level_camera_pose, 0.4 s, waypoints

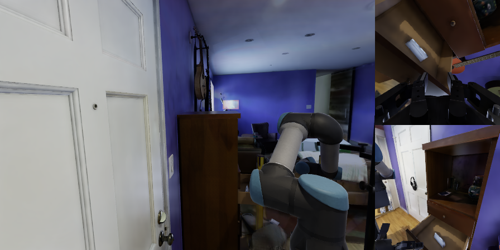R 586 546 1287, -70 47 54, -7 -80 60, 36. Camera 478, 0 12 99, 100 3 0
R647637572430547554493420560036

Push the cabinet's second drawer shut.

R651662571434538564509419558036
